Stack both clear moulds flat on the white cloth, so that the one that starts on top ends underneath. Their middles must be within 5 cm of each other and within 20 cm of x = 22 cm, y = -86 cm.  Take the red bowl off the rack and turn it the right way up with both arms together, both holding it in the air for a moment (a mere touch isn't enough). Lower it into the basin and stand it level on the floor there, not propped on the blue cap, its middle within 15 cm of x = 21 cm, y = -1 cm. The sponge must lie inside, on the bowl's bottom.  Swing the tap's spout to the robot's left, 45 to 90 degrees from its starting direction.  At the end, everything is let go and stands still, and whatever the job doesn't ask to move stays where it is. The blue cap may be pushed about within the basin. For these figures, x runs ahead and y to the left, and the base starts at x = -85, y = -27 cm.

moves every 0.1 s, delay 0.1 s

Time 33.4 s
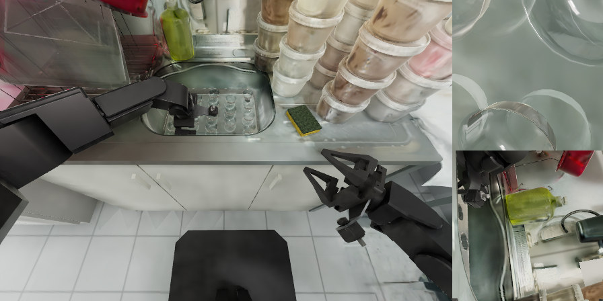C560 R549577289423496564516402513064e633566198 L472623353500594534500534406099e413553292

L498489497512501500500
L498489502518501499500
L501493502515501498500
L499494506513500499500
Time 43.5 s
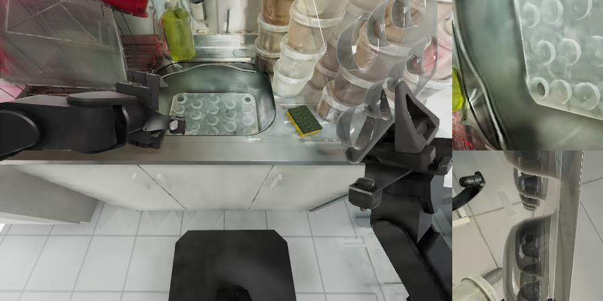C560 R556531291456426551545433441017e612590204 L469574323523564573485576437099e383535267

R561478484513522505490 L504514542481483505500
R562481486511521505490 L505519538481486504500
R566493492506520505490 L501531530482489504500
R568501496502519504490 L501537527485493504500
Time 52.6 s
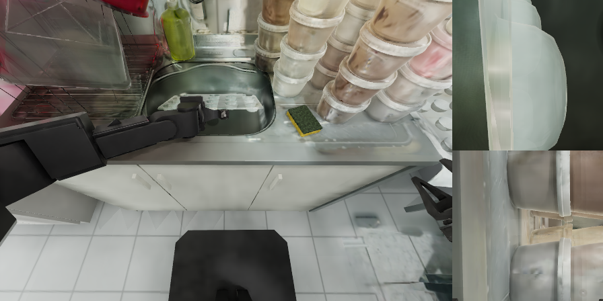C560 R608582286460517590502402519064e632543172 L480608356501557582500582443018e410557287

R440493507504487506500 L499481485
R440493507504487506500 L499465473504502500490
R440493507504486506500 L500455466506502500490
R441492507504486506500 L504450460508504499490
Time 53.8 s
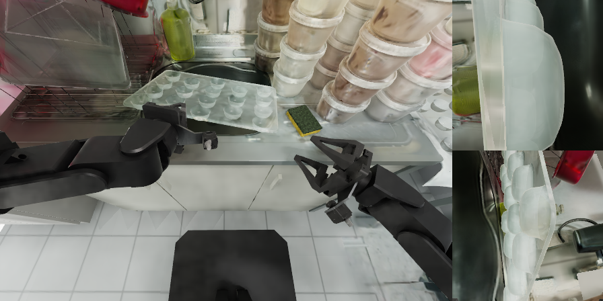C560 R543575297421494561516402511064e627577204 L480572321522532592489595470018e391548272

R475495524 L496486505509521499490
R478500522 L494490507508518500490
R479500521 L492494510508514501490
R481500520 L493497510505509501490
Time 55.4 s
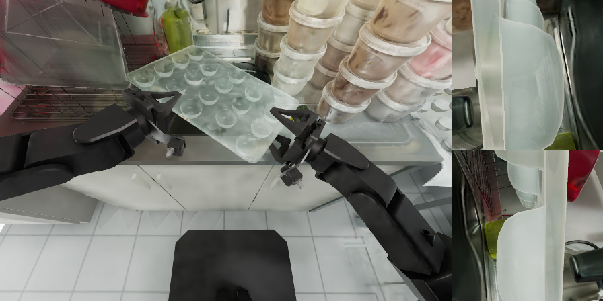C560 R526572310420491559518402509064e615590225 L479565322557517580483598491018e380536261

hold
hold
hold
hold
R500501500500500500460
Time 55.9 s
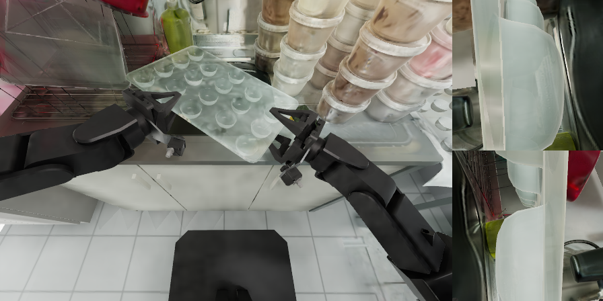C560 R526572311420491559518402509064e615590225 L479566322557518580483598491018e380536260

R500500500500500500460
R501500500500500500460
R500500499500500500470
R500500499500500500483 L500501499500500500484
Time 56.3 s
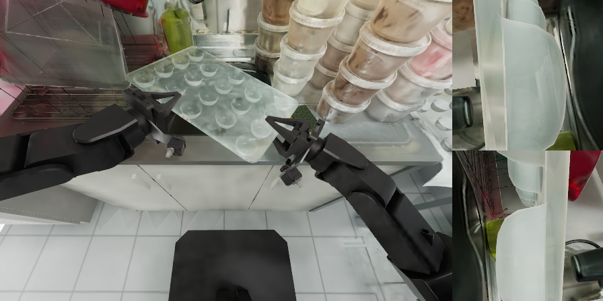C560 R526572311420492559517402510017e615590225 L479565323557517580483598491016e380536260

R501500500501500500484 L500501499500500500485
R501500500501499500484 L500501499500500500485
R501500500500500500484
hold
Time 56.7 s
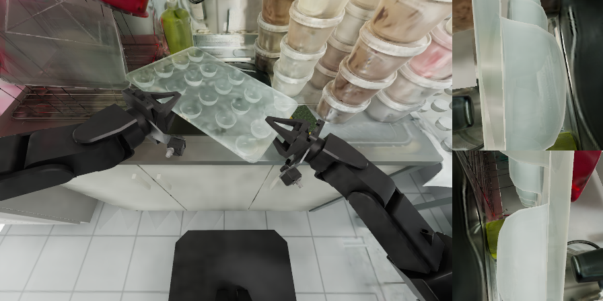C560 R526572311420491559517402509016e615590225 L479565323557517580483598491016e380536260

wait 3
L501501499500500500540
L500500500500500500540
R500500499500500500483 L500500500500500500540
R499499499500499500483 L500500500500500500540
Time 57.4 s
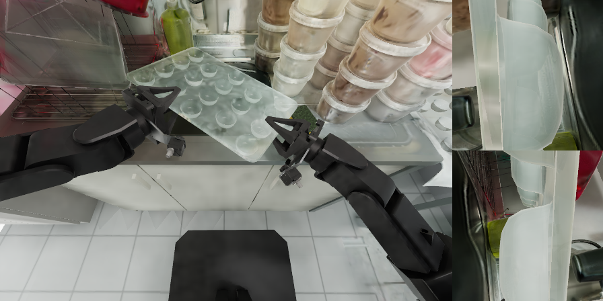C560 R526572311420492559517402510017e615590225 L479565322557517580483598491050e380537260

R499499499500499500483 L501500500500500500540
L500500500500500500530
L500500500500500500512
hold
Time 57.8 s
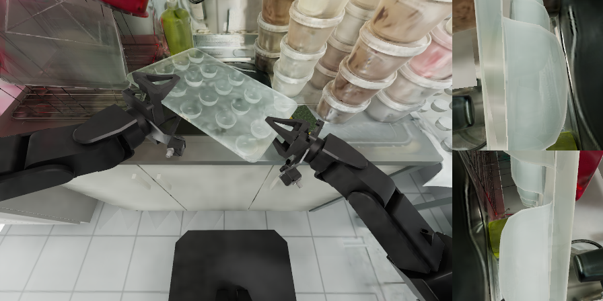C560 R526572311420492559517402510017e615590225 L479565323557517580483598491098e380537260

hold
hold
hold
L492498490
R501499499501500501490 L485496479
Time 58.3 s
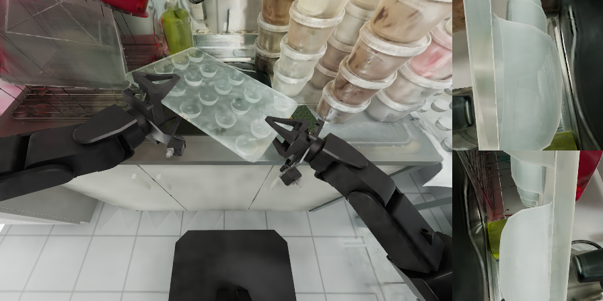C560 R526572311420492559517402510017e615590225 L478565322557516581484598491099e379535258

R504490495504501504490 L477495469
R507485491507503506490 L478494463
R513470483512504510490 L484496474500499500500
R516463477516505513490 L490497486501497499500
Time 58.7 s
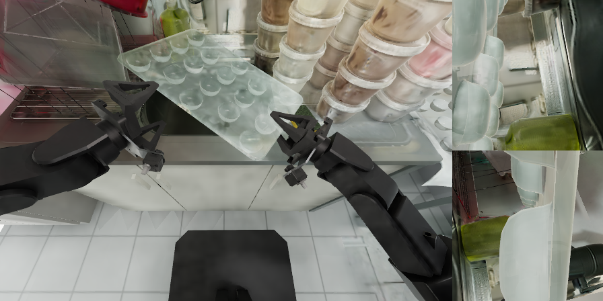C560 R529564308422477559527404498017e614590221 L468563312555516582483598492099e375530250

R519454474519506516490 L500497512505491497500
R520452473519507517490 L505498530507486496500
R528455474519510515490 L509492544510482494500
R535459476519512513490 L498487555513476495500
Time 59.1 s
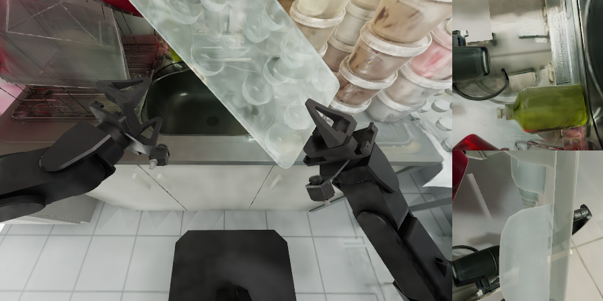C560 R538543297437444554546417468017e611591211 L469561320538507592490599497099e378536255

R546467480518516510490 L488478552514473495500
R553472483516520507490 L482472547513472495500e524528527
R559476484515522506490 L480469538511475497500e519520521
R561476484515523506490 L481471533510478496500
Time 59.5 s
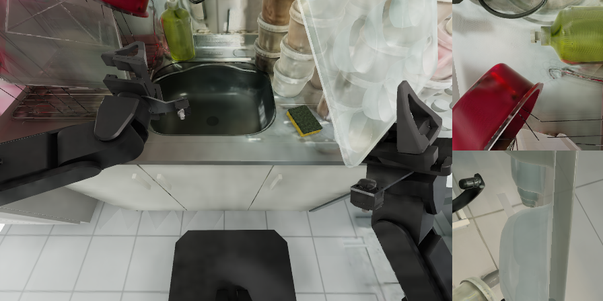C560 R559529289458424549543435437017e608591201 L462552338500489599493599511099e386547266

R563480487512523506490 L486480523507485498500
R564485489510522506490 L491485516505490499500
R566496493506521505490 L495493508502495500500
R569506499501521504490 L499495505
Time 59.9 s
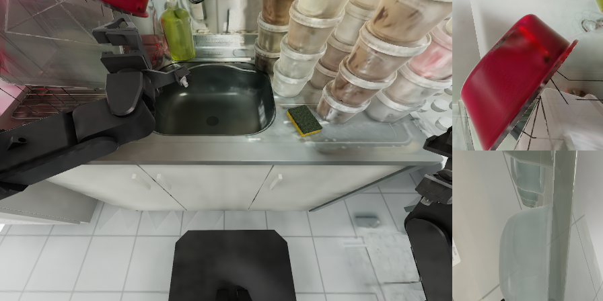C560 R583520283479412542528453416017e608589195 L458547344484484597493599515099e390550270

R572514503496520503490 L499496503e502508497
R573517504495519503490 L499497503e502510496
R573518505494519502490
R574519504494519503490 L502502500
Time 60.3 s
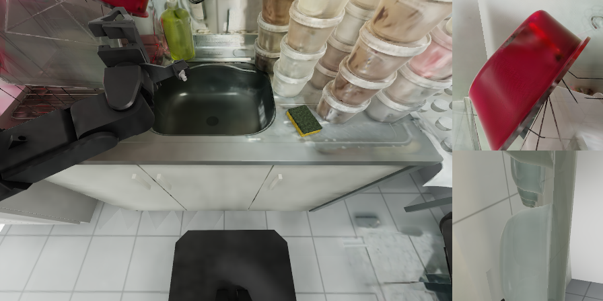C560 R607522283493412547511452413017e609586190 L457545345483482597493598517099e391551270

R575519503494518503490
R576519503494518504490
R572520504493516503490
R569522503493514502490 Le501509495
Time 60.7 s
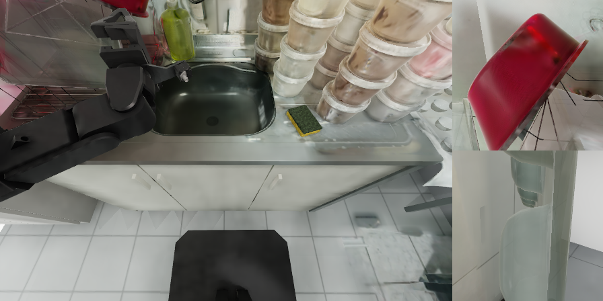C560 R634527284508415552495447415017e613583189 L458545345484482597493598517099e391552270

R562525506492509500490 Le501510495
R558528508491504501490
R552532511489500500490 L499498500
R548534511487498499490 L499498500
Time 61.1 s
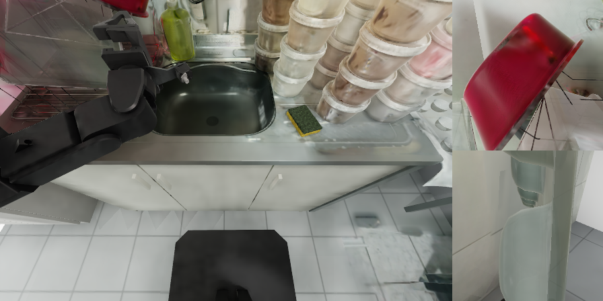C560 R655536287512420559491440421017e619579191 L458546345484483597493598516099e392554269

R545537513486497499490
R541538513485497500490 L499498500
R533541517480497501490 Le501507496
R524542519477497500490 Le502508495
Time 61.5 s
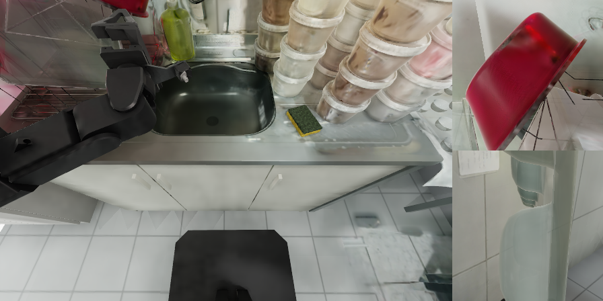C560 R670548292506432573496427432017e627572194 L457546345484482597493598517099e392554269

R513543522474496500490 L501502499
R508547523470496500490 L502501500
R504547522470497499490
R504542521472498498490
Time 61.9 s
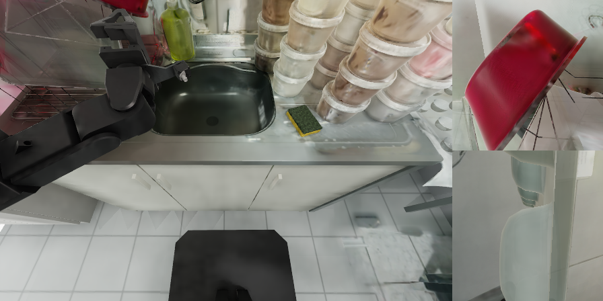C560 R673563303501461592501408461017e635563196 L457546345483483597493598516099e392556268

R503539519476498499490
R504538517478499499490
R506536512482501498490 Le502507496
R506532509486502498490 Le502508496
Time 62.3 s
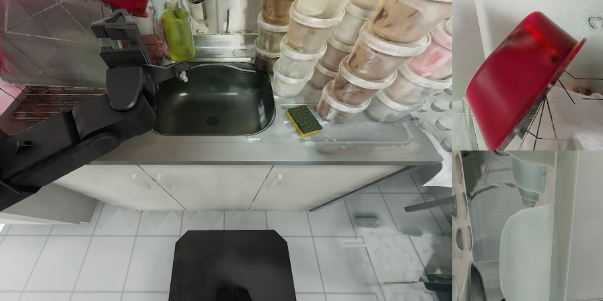C560 R673577311498492600502400492017e641554200 L457546345483482597493598516099e392556268

R507525505491502499490
R506520502494501498490
R507515499496501498490
R506511498497501499490
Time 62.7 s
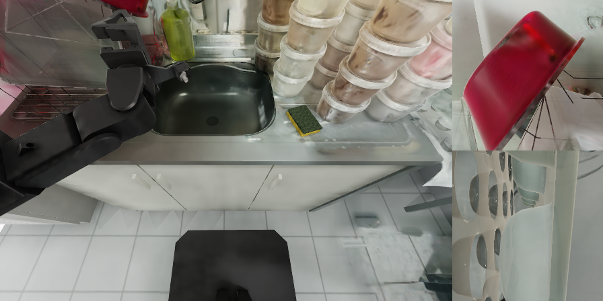C560 R674586314499504600502400504017e642553203 L457546345483483597493598516099e392558267

R505507498
R505504498
R505503498
R505503498
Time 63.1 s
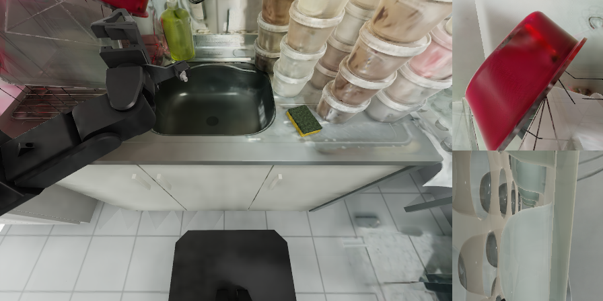C560 R674587314500505600502400505017e642553204 L457546345483483597493598516099e392558267

R503502498
R502501499
hold
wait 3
R500494501494500500538 L499498505497499503500
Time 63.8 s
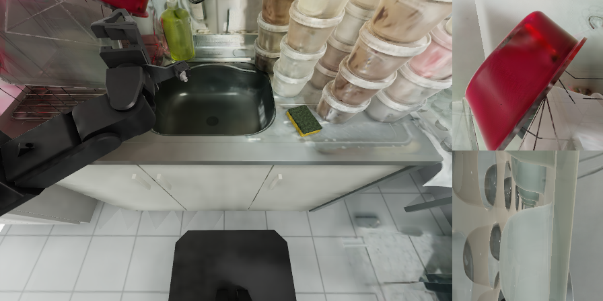C560 R675588313500505600501400505017e643552204 L457546345483483597493598516099e392557267

R500487502488500500538 L497496510494498507500
R496485504483498499530 L495487519491497510500
R493490505481498500510 L492481524490495514500
R491497502480498501500 L490477527490494516500
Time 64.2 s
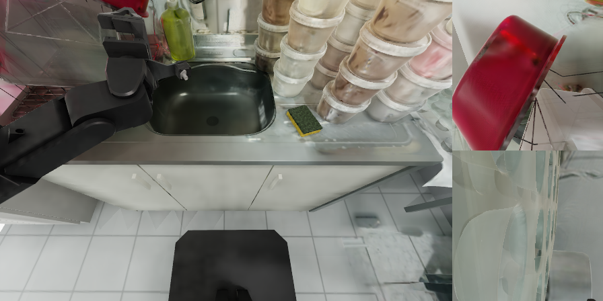C560 R677585314502529596501404529054e647539205 L456545350482494598476597502099e393552272

R492500500480498500500 L490481529488494515500
R493502494483498500500 L489482530489493515500e512481525
R494501489486498501500 L489483530489493515500e514483524
R495502480492499502500 L491488530490494511500
